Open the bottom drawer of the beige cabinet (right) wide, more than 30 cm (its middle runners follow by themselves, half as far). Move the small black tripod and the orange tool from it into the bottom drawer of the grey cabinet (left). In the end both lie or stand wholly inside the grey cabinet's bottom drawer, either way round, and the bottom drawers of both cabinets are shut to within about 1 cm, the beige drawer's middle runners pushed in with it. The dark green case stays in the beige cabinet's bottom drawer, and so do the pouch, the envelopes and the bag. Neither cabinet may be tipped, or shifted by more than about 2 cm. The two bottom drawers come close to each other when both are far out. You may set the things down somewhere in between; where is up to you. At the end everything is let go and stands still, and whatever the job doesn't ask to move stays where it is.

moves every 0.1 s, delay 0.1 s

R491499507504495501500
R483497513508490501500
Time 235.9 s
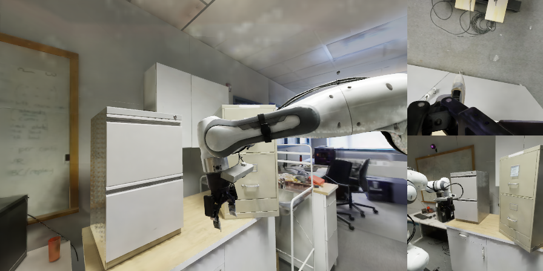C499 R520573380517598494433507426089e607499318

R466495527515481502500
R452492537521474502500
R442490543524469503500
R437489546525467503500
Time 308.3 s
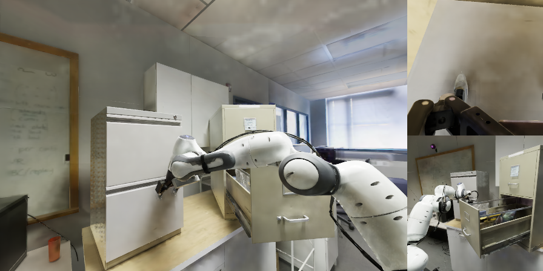C499 R452576455466587535429500430084e571523360

R473485516505497506500
R473485516505497506500
R473485516505497506500
R473485516505497506500
R473485516505497506500
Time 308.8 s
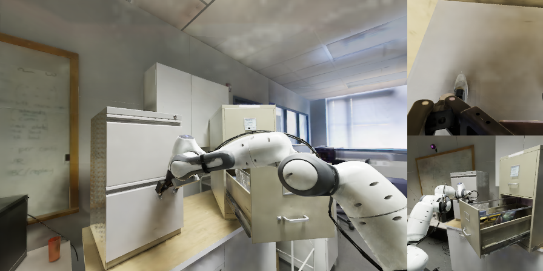C499 R452576455466588534429500430084e571524360

R473485516505497506500
R480483508505497506500
R487482501505497507500
R505478481505497507500
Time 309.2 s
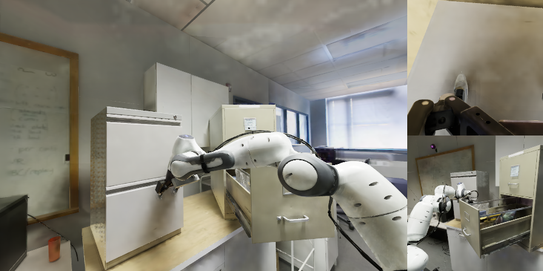C499 R452576455466588534429500430084e572522359

R523474461505497506500
R544473443503499505500
R562474430501501503500
R574477425499505502500
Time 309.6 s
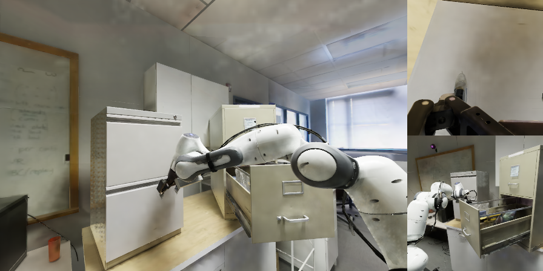C499 R458571445463585538431502428084e581513350

R580481425498507501500
R581483426497509502500
R578483428498509503500
R577482430498509503500
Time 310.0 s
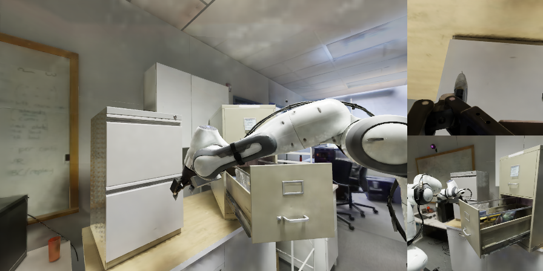C499 R481567426468587538426502432084e598502329

R575482431498509503500
R577481433498510502500
R577481435498510502500
R579483439499512503500
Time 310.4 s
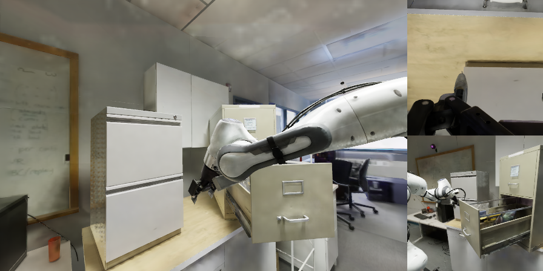C499 R503564408472588539421503439084e616501307

R580484443499513503500
R583489451500514504500
R584491457500515505500
R586495465501517506500
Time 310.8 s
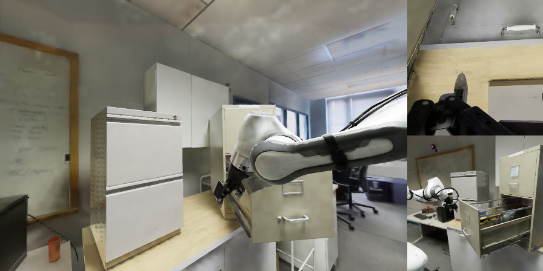C499 R529563395479588543413504450084e632509286

R586497471502518506500
R580498485503517506500
R573499497504515505500
R553498513504511504500
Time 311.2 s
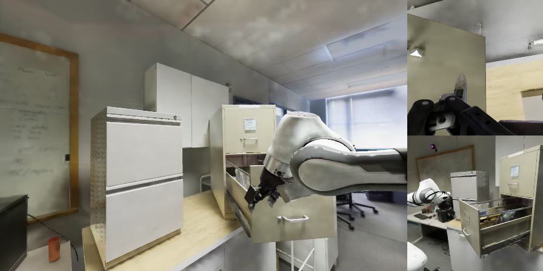C499 R555566390484588546406501466084e642522270

R536497526503507503500
R518493528503503502500
R505490528503500502500
R497486521503499502500
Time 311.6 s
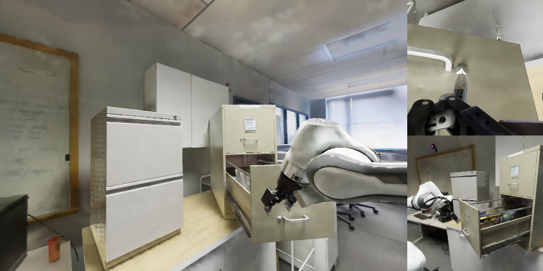C499 R566570395487587547404500473084e643527264

R492484516503498501500
R491483513503498501500
R491482512503498501500
R491481511503498501500
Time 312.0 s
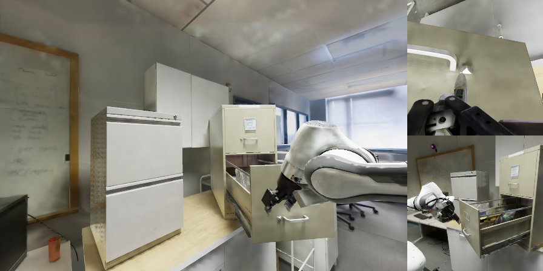C499 R567571396487587547404500473084e642526265

R491481511503498502500
R493482509503499501500
R495487507
R497492504
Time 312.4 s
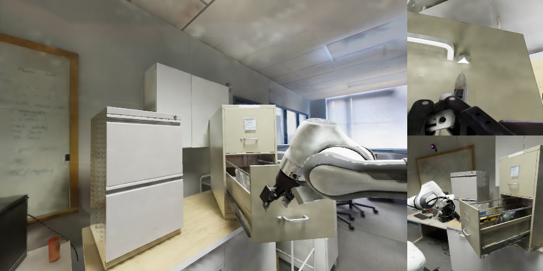C499 R565567398485586549404500472084e642525266

R498497502
hold
hold
R500501498
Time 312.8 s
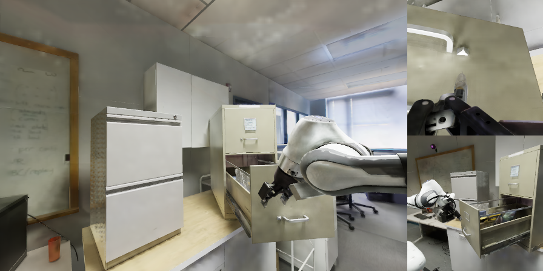C499 R564566399485586549404500472084e641524267

R500501498
hold
hold
hold
hold
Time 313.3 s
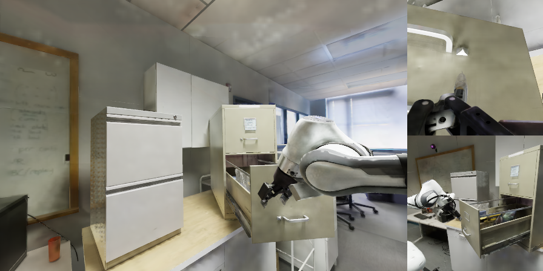C499 R564566399486586550404500472084e641524267

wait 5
R501501499
R501501499
hold
hold
hold
